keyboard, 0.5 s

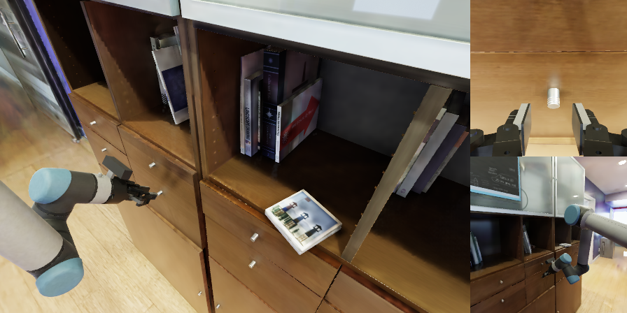R -268 593 535, 46 70 55, 77 0 -64, 32. Camera 430, 0 64 77, 100 0 0

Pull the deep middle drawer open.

> d7 f15 w8 k1 x1
